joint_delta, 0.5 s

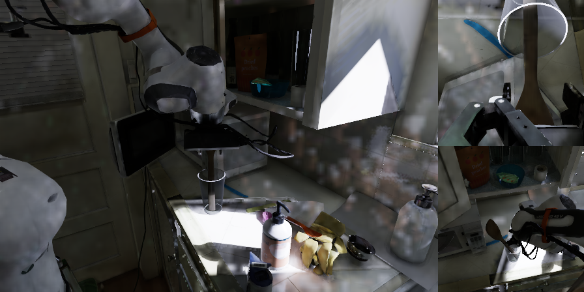R joints 20 -8 -6 -148 56 160 -84, 510 129 209, 38 39 -84, -72 70 0, 62. Camera 38 -394 511, 65 66 -38, 71 -71 -3

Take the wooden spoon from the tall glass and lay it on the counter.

R524572501538593524428495
